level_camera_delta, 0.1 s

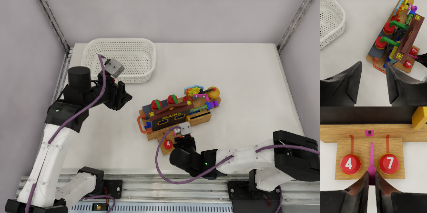R 70 900 348, -27 50 82, 95 -1 31, 11. L -124 664 442, 64 43 64, 73 -7 -68, 41. Camera 958, -1 86 50, 100 1 0

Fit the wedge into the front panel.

R497499499500499501489 L500500500500500500501
